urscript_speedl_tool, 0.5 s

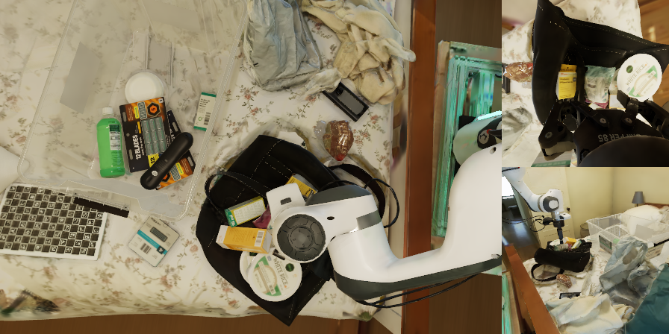R 96 882 -25, 6 100 3, -45 5 -89, 87. Camera 1038, 0 99 13, 100 0 0

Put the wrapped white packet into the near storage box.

speedl(in_tool([0.000, 0.000, 0.054, 0.01, 0.00, 0.00]), a=5)
rq_move(1)
